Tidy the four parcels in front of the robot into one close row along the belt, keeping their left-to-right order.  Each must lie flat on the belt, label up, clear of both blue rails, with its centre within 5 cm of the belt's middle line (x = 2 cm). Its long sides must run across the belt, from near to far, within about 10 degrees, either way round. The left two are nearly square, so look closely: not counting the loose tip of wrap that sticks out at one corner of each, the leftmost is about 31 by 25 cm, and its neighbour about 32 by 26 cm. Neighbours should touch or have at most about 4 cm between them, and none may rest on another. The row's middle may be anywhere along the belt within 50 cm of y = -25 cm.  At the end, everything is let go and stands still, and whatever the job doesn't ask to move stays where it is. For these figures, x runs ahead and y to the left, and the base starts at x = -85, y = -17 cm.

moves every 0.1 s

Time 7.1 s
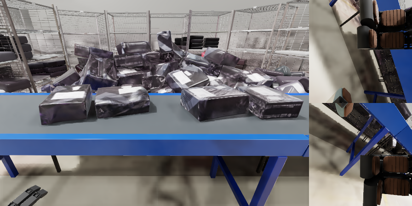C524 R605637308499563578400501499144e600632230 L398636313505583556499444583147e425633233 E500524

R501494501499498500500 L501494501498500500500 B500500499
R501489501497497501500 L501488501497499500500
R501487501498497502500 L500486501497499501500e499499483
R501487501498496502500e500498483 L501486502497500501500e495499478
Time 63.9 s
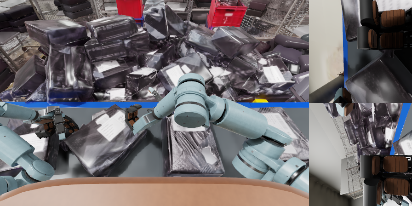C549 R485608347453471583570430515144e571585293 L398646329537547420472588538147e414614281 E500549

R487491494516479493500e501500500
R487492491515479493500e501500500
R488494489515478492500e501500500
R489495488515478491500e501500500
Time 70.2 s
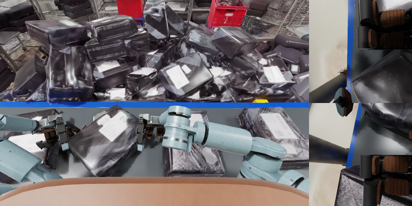C549 R492644318479548415479413456137e571593288 L406646317539548421471587539147e424617273 E500549

R502498509500504500500 L503500485500504500500
R502499509501504500500 L504500486500503500500
R502499510501504500500 L504500486499504500500
R502498508500503501505 L504499488499503500500
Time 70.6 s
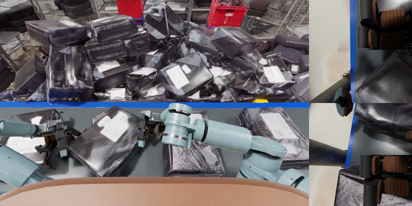C549 R492644322474548416477413457136e571593289 L407646311533548419473587540147e423619270 E500549

R502498509500504501505 L503499489500506500500e490507492
R502499510501505500505 L502499487501511500500e486509491
R501499509501504500505 L501500487500511500500
R501499509500503501506 L503500488500512500500
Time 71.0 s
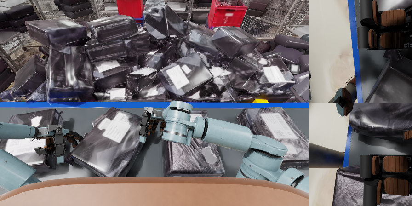C549 R494644326469549419474413457134e571592289 L408646306520549415479587545147e419622267 E500549

R502499510500504501507 L503499487501514501500
R501499507500503501507 L502499491501508500500
R500499505501502501507 L502500494502509500500
R501500506501503500506 L502500494503514502500e489505493
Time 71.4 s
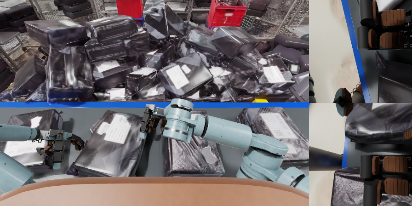C549 R494643330464549421473413458134e572592290 L409646303503551414486585550147e417623265 E500549

R501500507501503501506 L502501493503515502500e487506492
R501499507500502501506 L500501492504516502500
R501499507500503500506 L502501492503516501500
R501500507501503500507e498502497 L502501493503515501500
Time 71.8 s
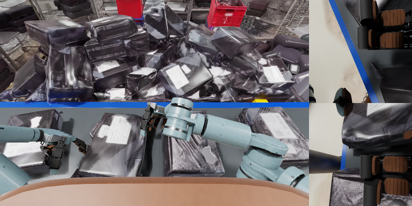C549 R495643333461550423472413458134e571592290 L409646300481555419497582557146e413625263 E500549

R502496504501502501506e500503498 L497496496505514502500
R502491500500503501506 L491492499507513502500e480503498
R502492500500502500505 L493494501505508501500e480503497
R501492500 L492495501505508502500
